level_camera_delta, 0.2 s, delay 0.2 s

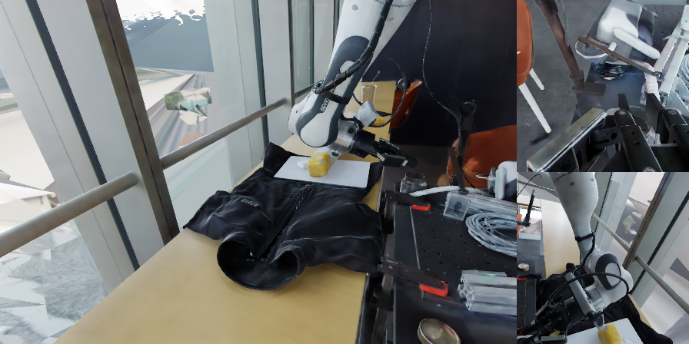R 385 298 628, 89 36 -27, -29 1 -96, 23. Camera 408, -4 42 91, 100 9 0

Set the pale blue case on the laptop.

R451484546520518523513
